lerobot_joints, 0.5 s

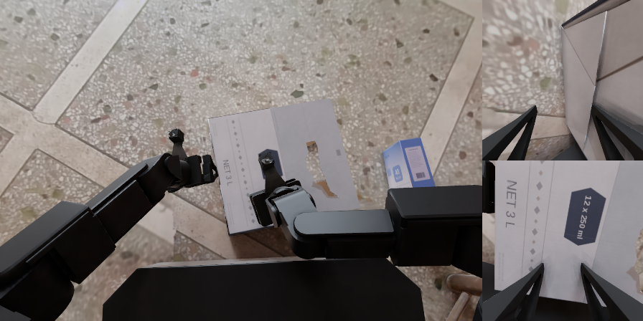R joints -42 19 96 -101 -68 -68 45, 324 -37 172, 25 9 -96, 30 -95 -1, 57. L joints 33 -27 -72 63 98 18 -38, 401 123 74, 6 -47 -88, 9 -88 47, 84. Camera 226 64 950, 23 -5 -97, -5 -100 4
{"right_j1.pos": -41.9, "right_j2.pos": 19.3, "right_j3.pos": 96.0, "right_j4.pos": -100.8, "right_j5.pos": -68.3, "right_j6.pos": -67.9, "right_j7.pos": 44.9, "right_grip.pos": 57, "left_j1.pos": 33.1, "left_j2.pos": -27.2, "left_j3.pos": -71.5, "left_j4.pos": 63.0, "left_j5.pos": 97.6, "left_j6.pos": 17.8, "left_j7.pos": -38.4, "left_grip.pos": 84}

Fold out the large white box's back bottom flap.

{"right_j1.pos": -41.9, "right_j2.pos": 19.4, "right_j3.pos": 96.0, "right_j4.pos": -100.7, "right_j5.pos": -68.3, "right_j6.pos": -67.9, "right_j7.pos": 44.9, "right_grip.pos": 56, "left_j1.pos": 32.6, "left_j2.pos": -25.6, "left_j3.pos": -72.1, "left_j4.pos": 60.9, "left_j5.pos": 97.3, "left_j6.pos": 17.0, "left_j7.pos": -38.1, "left_grip.pos": 84}
